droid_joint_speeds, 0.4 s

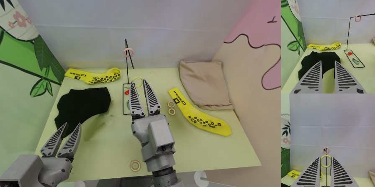R joints -69 -18 -40 -107 -2 12 -33, 516 7 275, 98 19 5, 19 -98 1, 32. L joints 102 0 -5 -130 -1 13 -7, 420 244 151, 91 -5 -41, -5 -100 0, 37. Base. Head 0 54. Camera 289 33 586, 53 -8 -85, -6 -100 6

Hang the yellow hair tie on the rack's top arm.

[0.13, 0.14, -0.08, 0.30, -0.23, 0.39, -0.18, 0.83, 0.00, 0.00, 0.00, 0.00, 0.00, 0.00, 0.00, 0.69, 0.000, 0.000, 0.000, 0.00, 0.00]
